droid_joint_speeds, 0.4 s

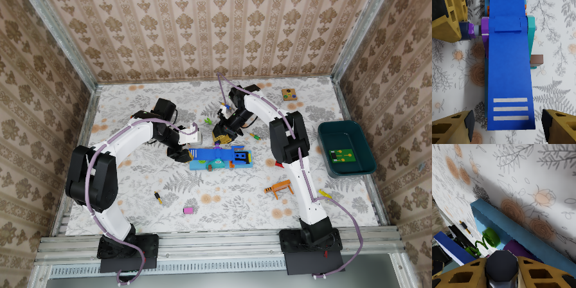R joints 21 143 121 -73 -49 11, 376 -8 64, -35 67 -66, 1 -70 -71, 21. L joints -24 101 72 -46 31 64, 313 92 109, 1 -55 -83, -100 -2 0, 55. Camera -138 -9 939, 49 1 -87, -3 -100 -2

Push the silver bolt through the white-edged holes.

[0.00, -0.03, -0.07, 0.04, 0.00, 0.00, 0.80, 0.00, 0.00, 0.00, 0.00, 0.00, 0.00, 0.40]
